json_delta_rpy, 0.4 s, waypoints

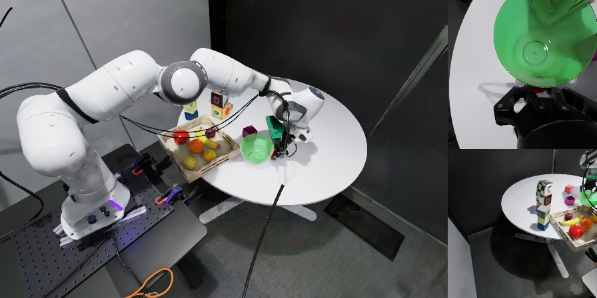R 651 -244 17, -22 19 -96, 66 76 0, 44. Camera 55 -542 758, 46 48 -75, 73 -69 0

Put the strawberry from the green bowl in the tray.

{"arm": {"position": {"x": 41.4, "y": -29.6, "z": 85.8}, "rotation": {"roll": -3.3, "pitch": -6.2, "yaw": 4.4}, "grip": 0.05}}
